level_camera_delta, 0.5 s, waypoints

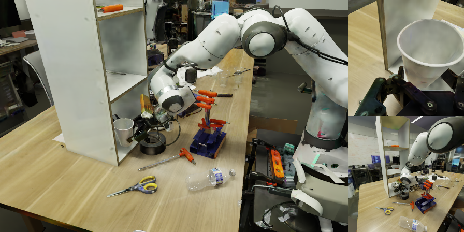R -207 620 906, -82 57 -8, -18 -12 98, 68. Camera 726, 0 50 87, 100 0 0

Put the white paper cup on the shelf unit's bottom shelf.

R462532498486513498500
